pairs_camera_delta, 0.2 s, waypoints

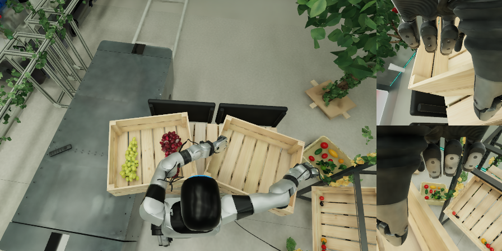R 541 230 1028, -7 46 88, -86 41 -29, 79, tips -2 -47 139, -1 -150 137, 14 -82 88, 27 -83 81, 44 -87 80. L 142 87 1105, -15 -13 98, 99 0 16, 78, tips 0 49 140, -3 150 136, 12 85 87, 24 86 79, 40 92 76. Camera 1422, 1 -48 -88

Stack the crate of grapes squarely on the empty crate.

R: position x=-16 y=-27 z=-32 rotation rx=-1.0 ry=-1.3 rz=-2.4 grip=+3 thumb thumb_x=+0 thumb_y=+0 thumb_z=+0 index index_x=+0 index_y=+0 index_z=+0 | L: position x=-11 y=-17 z=-44 rotation rx=-1.1 ry=+0.8 rz=-0.9 grip=+3 thumb thumb_x=+0 thumb_y=+1 thumb_z=+0 index index_x=+0 index_y=-1 index_z=+0
